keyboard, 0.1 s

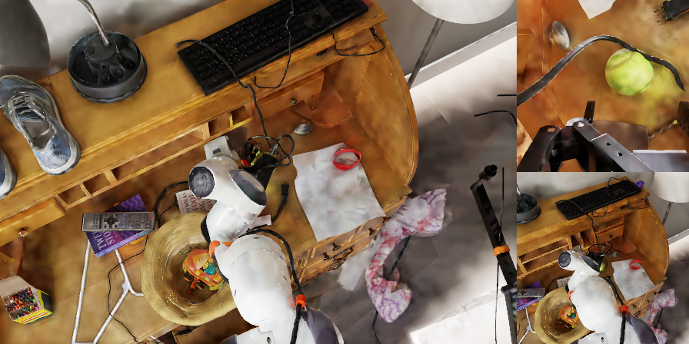R -13 1301 602, 34 79 51, -34 61 -72, 74. Camera 1403, 0 91 40, 100 0 0

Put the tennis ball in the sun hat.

> d1 f2 w3 e1
